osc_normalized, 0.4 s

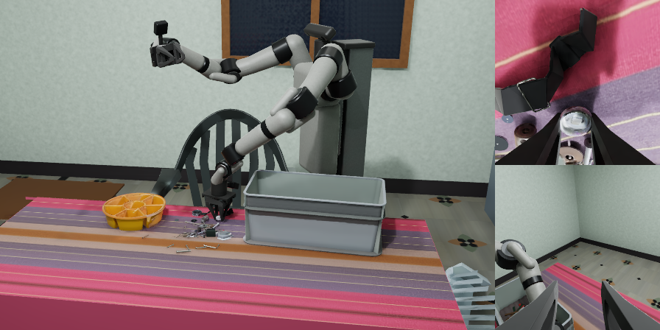R 529 43 560, -25 97 3, 96 25 -10, 37. L 427 132 17, 1 0 -100, -67 74 -1, 25. Camera 922 1757 829, -33 -88 -34, -94 35 0

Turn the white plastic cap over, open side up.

[0.000, 0.000, 0.000, 0.000, 0.000, 0.000, 0.16, 0.001, 0.000, -0.016, 0.000, 0.000, 0.000, 0.68]
